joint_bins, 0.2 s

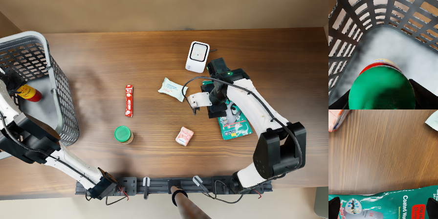R joints 16 100 74 -61 -5 -85, 310 -147 111, 2 10 -99, 98 19 3, 93. L joints 44 126 119 -58 -1 -5, 381 617 171, 30 31 -90, 74 -67 2, 46. Camera 37 37 912, 31 0 -95, -1 -100 0

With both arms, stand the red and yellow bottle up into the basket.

129 129 127 128 132 126 234 128 127 122 133 128 128 89
